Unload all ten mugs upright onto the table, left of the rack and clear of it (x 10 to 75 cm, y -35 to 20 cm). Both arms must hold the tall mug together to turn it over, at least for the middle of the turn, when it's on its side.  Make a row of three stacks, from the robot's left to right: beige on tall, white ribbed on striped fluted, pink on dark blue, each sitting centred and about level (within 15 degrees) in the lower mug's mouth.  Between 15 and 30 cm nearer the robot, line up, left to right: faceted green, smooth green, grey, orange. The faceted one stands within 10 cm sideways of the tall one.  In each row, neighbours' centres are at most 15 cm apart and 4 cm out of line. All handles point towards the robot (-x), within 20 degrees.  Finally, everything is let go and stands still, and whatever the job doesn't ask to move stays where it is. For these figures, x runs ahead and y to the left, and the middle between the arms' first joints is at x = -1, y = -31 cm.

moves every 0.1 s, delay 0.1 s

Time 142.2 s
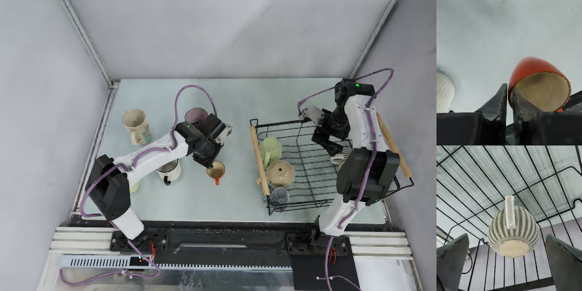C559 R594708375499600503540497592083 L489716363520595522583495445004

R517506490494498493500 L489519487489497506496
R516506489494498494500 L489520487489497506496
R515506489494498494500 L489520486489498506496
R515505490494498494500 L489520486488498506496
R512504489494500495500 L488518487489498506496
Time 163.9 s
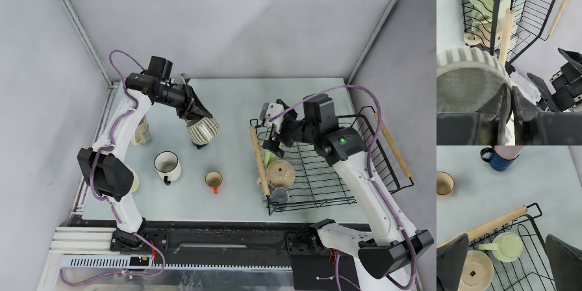C559 R527669366432556547530463588084 L490672384581559506556420523005

R517533491483494479500 L461511500517510515496
R517529488484494482500 L460512500516511515496
R518526485486495485500 L460511500516511516496
R519523483487495487500 L460510501517512515496
R520522480488495488500 L460512502516512516496
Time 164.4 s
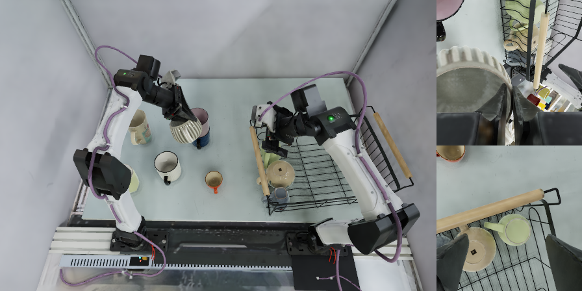C559 R530678365441574532515471594084 L477677386571570510570428502005

R520520478488495489500 L460515503516512516496
R519520476489495489500 L460516504516512516496
R518522475489495490500 L461520507516513516496
R517524475488495490500 L461524508516513516496
R516528476488495491500 L466532511515513515496
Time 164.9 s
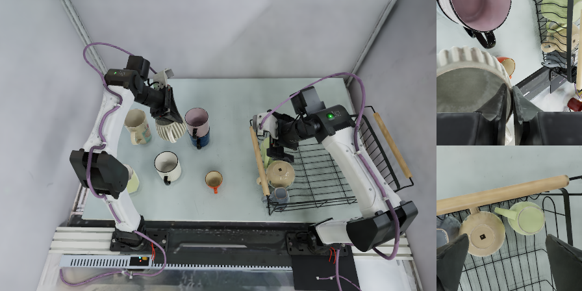C559 R534683360446581523505476597084 L465682389561578515579442480005

R516531477487496491500 L472536516516512513496
R515529479488497492500 L479528516515510511496
R514527482488498492500 L486526521515509508496
R513528483488498492500 L491526524515508507496
R513528484488498493500 L493525524513507506496
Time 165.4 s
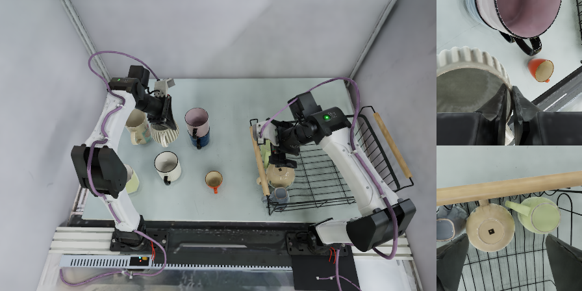C559 R536689357449585516498480598084 L459696393553583517582454466004

R513531485487498492500 L493531525511506505496
R512531486487499492500 L494531526510505505496
R511529486487499493500 L495534525509505504496
R510524487489500494500 L495526520507503504496
R510521488490500494500 L495521516507503503496
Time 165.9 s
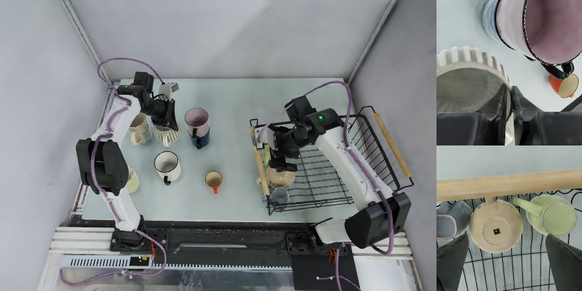C559 R537696355453588510494486599084 L458708399552583521581459458004

R510519489490500494500 L495517513506502503496
R509520489490500495500 L495517511505502503496
R509520489490500495500 L495517509504502503496
R509518488491501495500 L495516508504502503496
R509516489492501495500 L494514507504502503496
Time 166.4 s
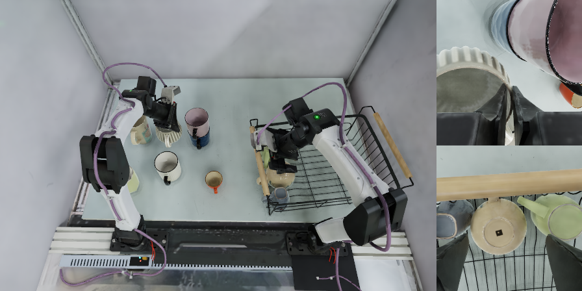C559 R538699355455589506493489599084 L458713402552582523581461456004

R509516490492501496500 L494513507503502503496
R508516490491501496500 L494512507503502503496
R508516490491501496500 L495513507503502503496
R508514490491501496500 L494511505503501502496
R508513489492501496500 L494508504503501502496
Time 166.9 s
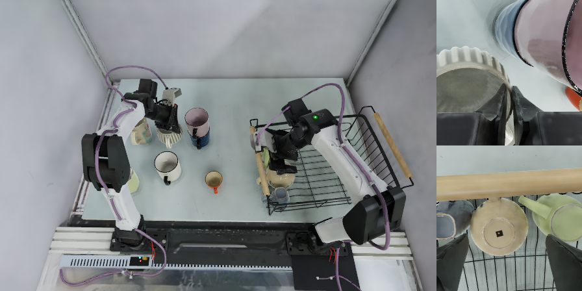C559 R538701355455589505492490599084 L458717403552582523581462455004

R508512489492501496500 L494505504502501502496
R508511489492501496500 L494503505503501502496
R508511489492501496500 L494502505502501502496
R508510489493501497500 L494502505502501502496
R507507490494501497500 L494502504502501502496
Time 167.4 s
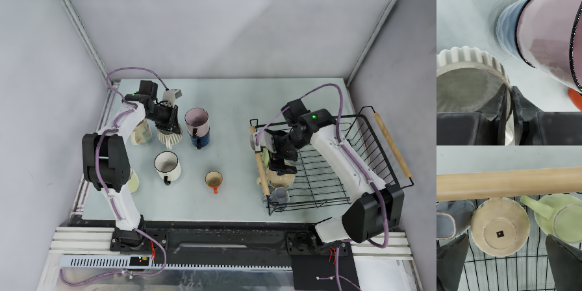C559 R539702354457590503492493599084 L458718403552582524581462454004

R504503492496500498500 L495501503
R502500495 L497499503
R500500498 L499499502
hold
hold
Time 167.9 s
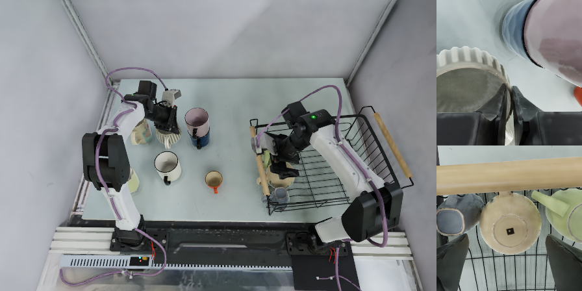C559 R541704352459591499493498600084 L457719403551583524581464453004

hold
hold
R499499501
R499499501
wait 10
R499509503 L501506501
R499518504500501499500 L501512502499500500496
R499518504 L501512502
R502522502 L501518500
R503521503 L501519498
R504520501500501498500 L501518497
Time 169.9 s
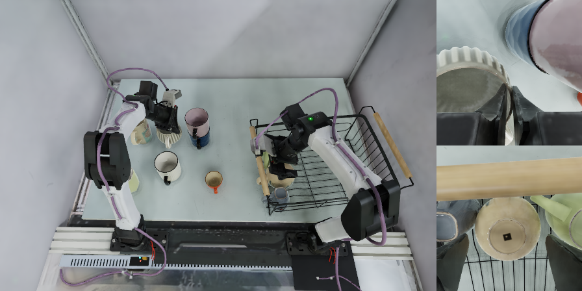C559 R540708353459591499493498600084 L457721405551583525581465453004

R503517501 L501519495
R503515502 L500520493497500501496
R504515501 L500519493496500501496
R504514501 L500518492496500501496
R504512501 L500518492497501501496
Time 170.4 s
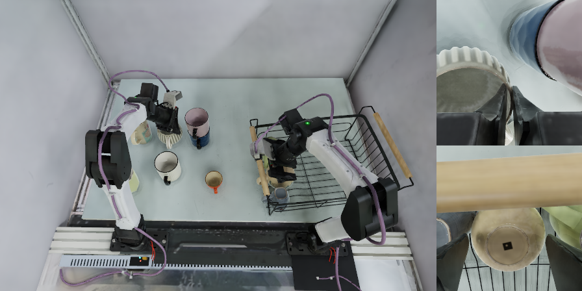C559 R541714353460592499492498600084 L457724406550582526581465452004

R504512501 L500518492497501501496
R505512501 L501517491497500500496
R505510501 L500515492497500500496
R505507501 L500513492497500500496
R504506501 L500511492497500501496
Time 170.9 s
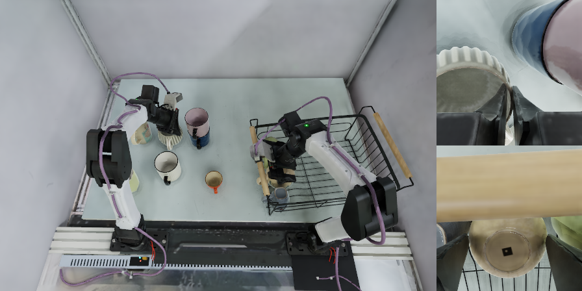C559 R541716352460592499492498600084 L457726406550582526581466452004

R504506501 L500510492497500501496
R504506501 L500511491496500501496
R504506501 L501509492496501500496
R504506501 L501508492497501500496
R504505501 L501508492497501500496
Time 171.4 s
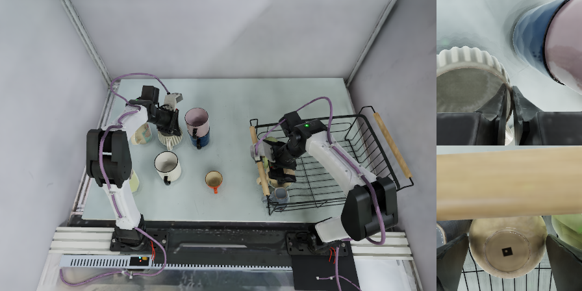C559 R541716352460591498492498600084 L457727406550582526581466452004

R504505501 L501508492497500500496
R504505501 L500508493496500500496
R504505501 L500508493496500500496
R504505501 L500508493496500500496
R504505501 L500508493496501500496
R511506502 L500506495497500500528
R518506502 L500504497498500500528
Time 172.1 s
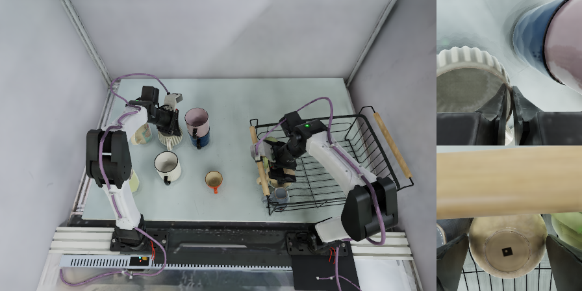C559 R541716352459591499492498600084 L457727406550582527581466452006

R529506502 L500501499499500500524
R537506502 L501496504
R541507501501499496500 L497484507
R540507499500498495500 L494473508
R528506497500497495500 L491458505501501501500
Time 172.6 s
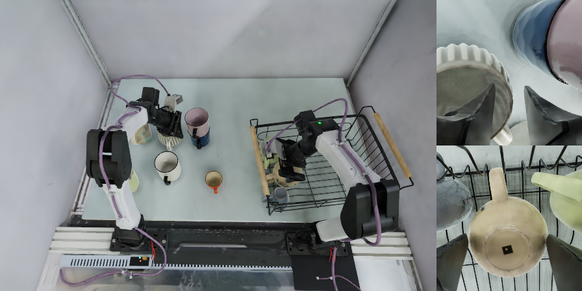C559 R550716355456590501496497600085 L457727405550583525581465453031

R517506495499496495500 L487450500501503503500
R513506495499497494500 L488461495500503503500
R511506496499498494500 L484464482500506506500
R511506496498498494500 L480466470501509509500
R511506496498498494500 L477461466503511512500
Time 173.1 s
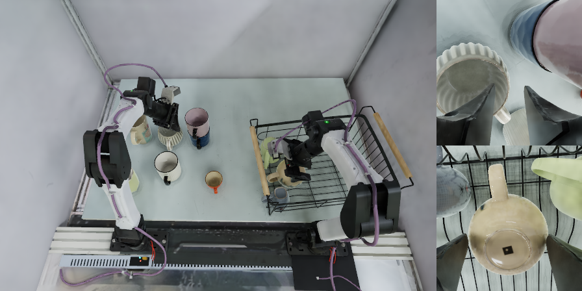C559 R553716355455589501495496600085 L455718407550583525580467450031

R511506496498498494500 L475462461508512513500
R510506496498499494500 L476470457509512513500
R510506496498499494500 L477482455509511512500
R510506496498499494500 L481489464506508510500
R510506496498499494500 L484495472506506509500
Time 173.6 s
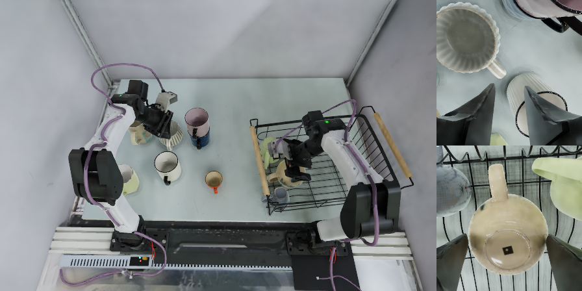C559 R553716354455589501494496600085 L449709392542587525576481437031

R510506496498499494500 L486498478506505508500
R510506496498499494500 L487500479506504507500
R510506496498499494500 L489496485507504505500
R510506497498499494500 L491493492508503504500
R510506497498499494500 L492494494508503504500
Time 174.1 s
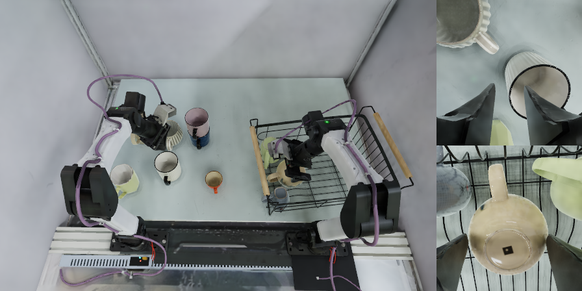C559 R553716354455589501494496600085 L446711382538589526573489432031

R510506497498500494500 L492495494507502504500
R510506497498500494500 L492495494507502504500
R510506497498500494500 L493494495507502503500
R510506497498500494500 L494493497506501503500
R510506497498500494500 L494493499505501503500
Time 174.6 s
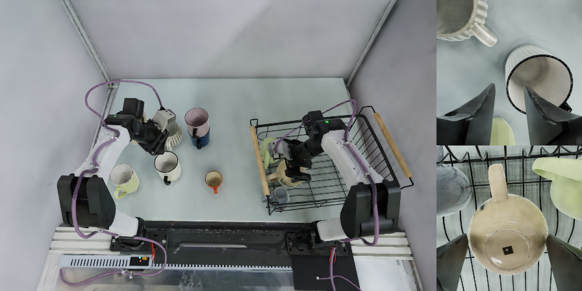C559 R553716354455589501493496600085 L444712379537589529571493430031

R510506497498500494500 L495492501504500502500
R510506497498500494500 L496493501503500502500
R510506497498500494500 L496493500503500502500
R510506497498500494500 L496493500503500501500
R510506497498500494500 L497494500
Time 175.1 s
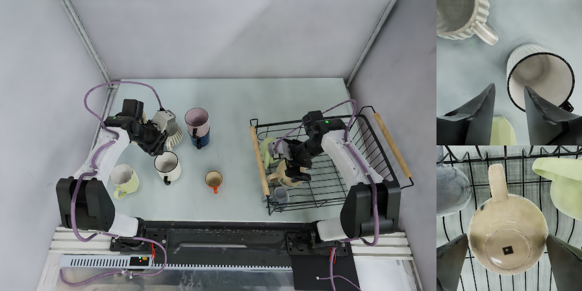C559 R553716354455589501493496600085 L444712379536588530571495430031

R510506497498500494500 L497496500
R510506497498500494500 L498499500
R510506497498500494500
R510506497498500494500
R510506497498500494500
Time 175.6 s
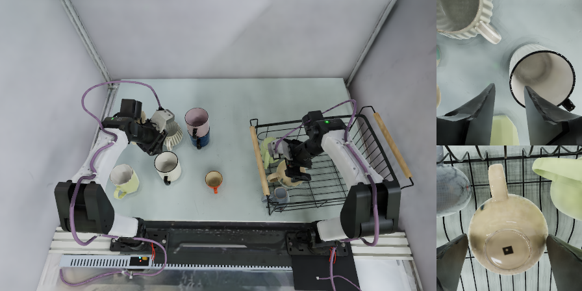C559 R553716354455589501493496600085 L443710379535588533571498429031

R516506497498500494500 L500511500499500500514
R520506497498500494500 L500520499499500500514
R521506497498500494500 L500522499499500500510
R524506497498500494500 L501521501
R524506498498499494500 L501516505
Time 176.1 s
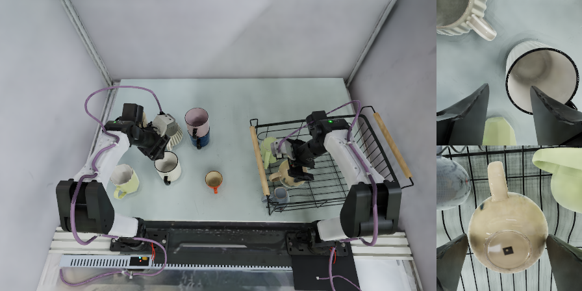C559 R555716354455589501494496600085 L443714377535589530571496429045

R525506498498499494500 L501516506
R523506498498499494500 L501514505
R521506498497499494500 L501512506
R519506497497499494500 L501511505
R520507498497499494500 L501511504
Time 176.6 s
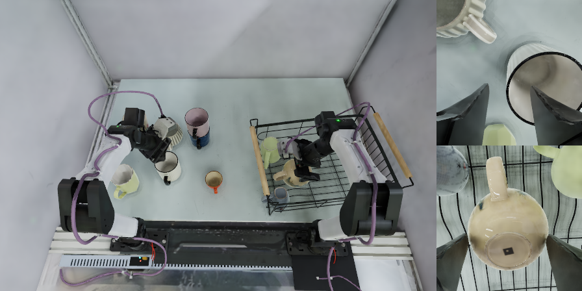C559 R560716355454589502494495600085 L443719378535588532571498429045

R520507497497499494500 L501512503
R520507497497499494500 L501512503
R517507497497499494500 L501510503
R513506497497499494500 L501508502
R510506497496499494500 L501506502
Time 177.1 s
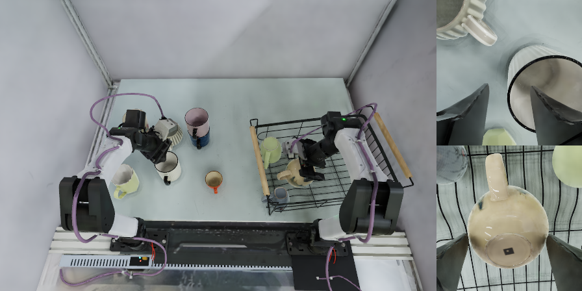C559 R564716355454589502494494600085 L443721378535588532571498429045

R509506497496500494500 L501505501
R509506497496500495500 L501505501
R509506497496500495500 L501505501
R509506497496500495500 L501505500
R509506497496500495500 L501504500
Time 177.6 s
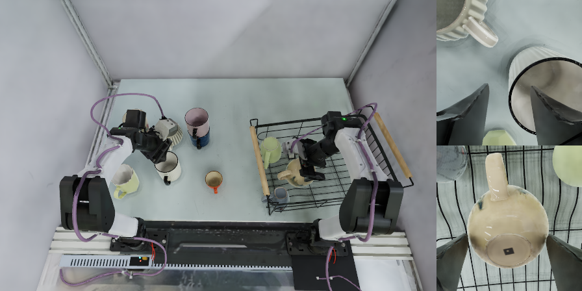C559 R564716355455589502493494600085 L443722379535588532571498429045

R508506497497500495500
R508506496497500495500
R508506497497500495500
R508506496497500495500
R508506497497500495500
R506505498498500496500 L500500500500500500460
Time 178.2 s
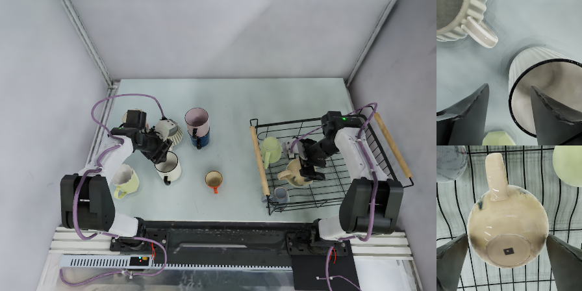C559 R564716355455589502493494600085 L443723379535588532571498429045

R504503498498500497500 L500500500500500500460
R502498499499500498500 L500500500500500500467
R500494500500500499500 L500500499500500500494
R500489500 L500500499500500500495
R500485500 L500500499499500500495
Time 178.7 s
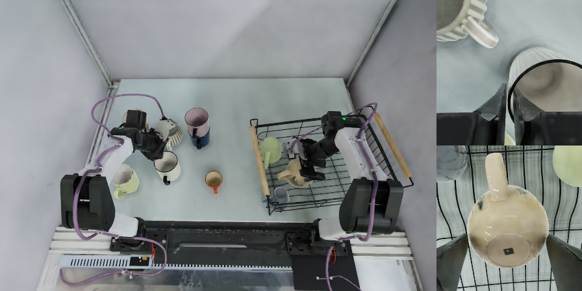C559 R564716355455589502493494600085 L443723379535588532571498429005

R499480501501500500500 L500489499
R495476499 L500478499
R491475496499500504500 L500464502
R487475493498500505500 L501450506499501500495
R486478492498500506500 L503449510
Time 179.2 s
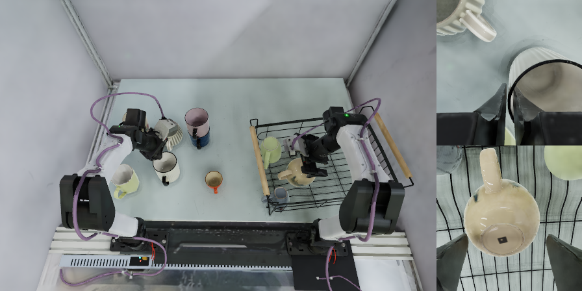C559 R566712357457590504492492599085 L442720378534589530571497430005

R482479490498500508500 L502450514500501499495
R478478489498501510500 L502454513497501499495
R475478490499501510500 L501459513496501499495
R471476490499501512500 L500460520
R468475490500501513500 L498462523
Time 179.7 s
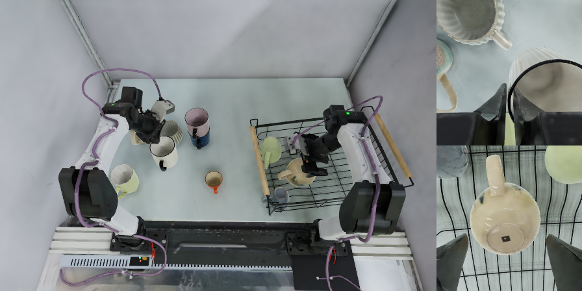C559 R564709356455589503492493599085 L443705386533590529571497430005

R470476490499501513500 L498467521
R470476490499501513500 L496470526
R471477490499501513500 L496473524
R472478490499501513500 L496474525
R474479490499501512500 L497477519502501498495
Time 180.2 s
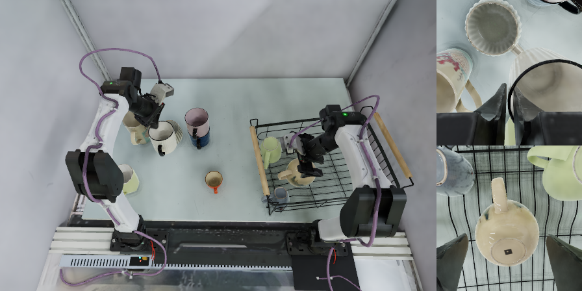C559 R558706354449586503492492599085 L442698398532591527571496429005

R476480490499501511500 L498484514503501497495
R477481490498501511500 L498488509503501497495
R478482491498501511500 L499489510504500497495
R479482491498501510500 L500488512504500497495
R479483491498501510500 L501487513505500497495
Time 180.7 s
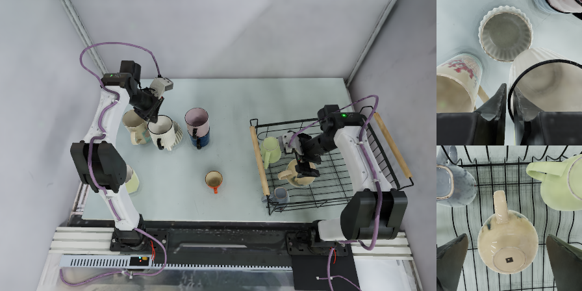C559 R555704354445584503492491599085 L441699403532591526571495430005

R480483491498501510500 L501485515507500496495
R480483491499501510500 L500484514507500496495
R481483491499501509500 L500484516507500496495
R482484491499501509500 L500484515507500496495
R483485492498501508500 L502483513507501496495
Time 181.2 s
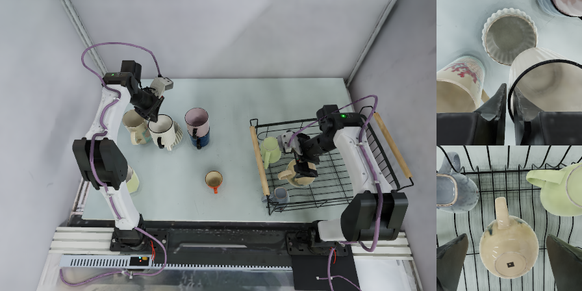C559 R553703353443582503493491599085 L440701405532591526571495430005

R484487492498501508500 L502481510507501496495
R485487492498501508500 L502480508507501496495
R485487493498500507500 L502480508507501496495
R486487493498500507500 L503480508507501496495
R487488494499500507500 L503481507506501496495
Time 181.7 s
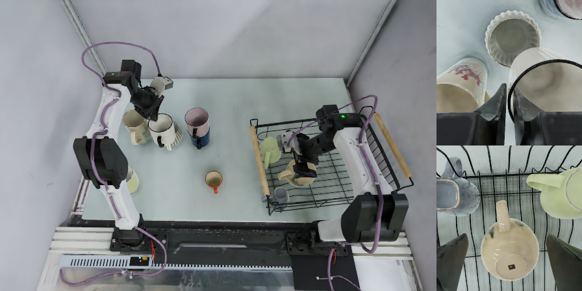C559 R551702352442581503493491599085 L440700407532591527571496430005

R491490496499501505500 L504486504505501497495
R495492498500501503500 L503491501503501498495
R498496499 L502496499
L501497498
L500497498
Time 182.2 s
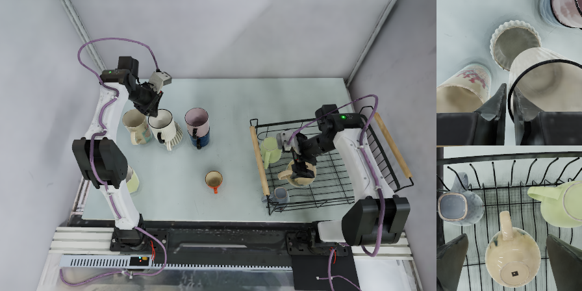C559 R548699351437578503494491599085 L441697409535589531571497429005

L500497498
L500497498
L500498498
L500498498
hold
L500503499
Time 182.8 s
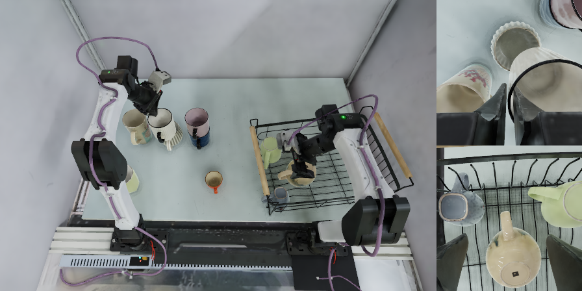C559 R548699351437578503494492599085 L441695409535588532570498429005

L500505499
L500504499
L500504499
L500502500
L500502500
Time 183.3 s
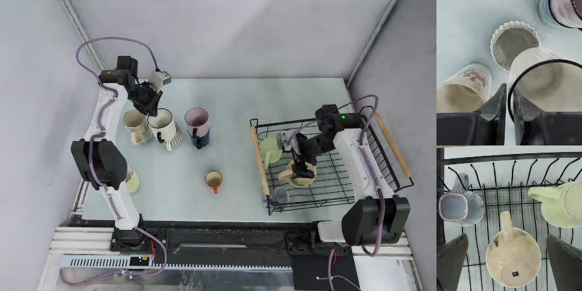C559 R548699351437578503494492599085 L441696408535588532570498429005

L500502500
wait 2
R498504500500499499460 L500503509
R496508499499497499460 L501504517
R495511499499496499464 L501507524500500501495
R495514499499495499491 L501510527
R495525499498493498494 L501514523499500502495
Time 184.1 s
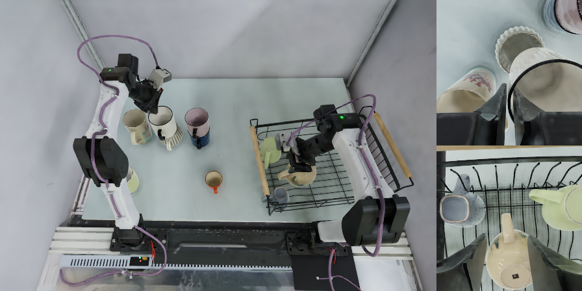C559 R547699351437578502492492599041 L441696412535588533570498429005

R494533500498489498500 L501514521
R494538500498487497500 L500513518
R494539501499486497500 L499513516
R495535502501490498500 L499512513502499502495
R496531502502493499500 L499512511502499502495
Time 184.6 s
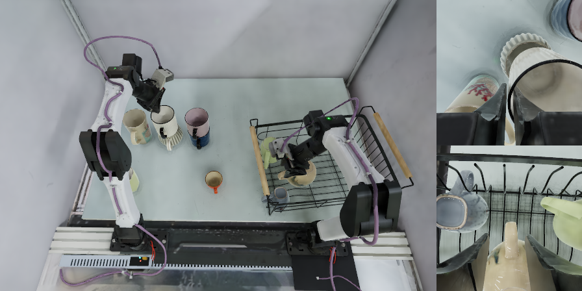C559 R545710349439579491481497598038 L441701417535588531570497429005

R497524502503496499500 L499513508
R497521502503497500500 L498513505
R497519502502498500500 L498511504
R498517501 L498510504
R497516501 L498509503
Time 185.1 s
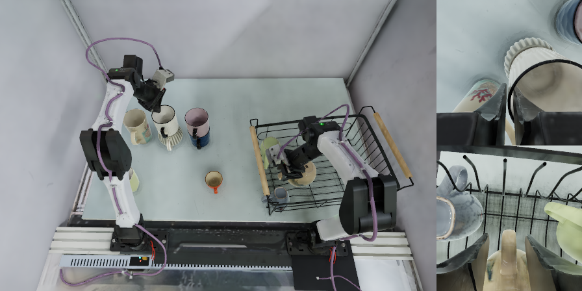C559 R544717349440579490478495597038 L441704418535588533570498429005

R498512500 L498507503
R498513499 L498506503
R498513499 L498506502
R498515498 L498506502
R498513498 L499505502
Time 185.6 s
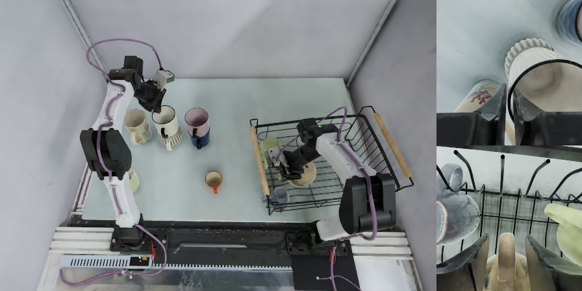C559 R544720350440579491477494597038 L441704419535588533571499429005

R498510498 L499505501
R499507498 L499505501
R499507497 L498505501
R499507496 L498505501
R499507496 L498504501
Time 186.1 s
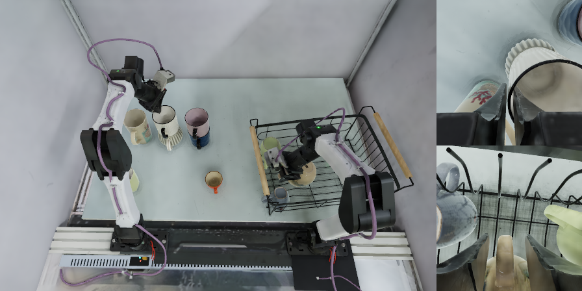C559 R543721350440579491477493597038 L441704419534588533571499429005

R499505496 L498504501
R500503498 L498504501
L499504501
L499504500
L499503500
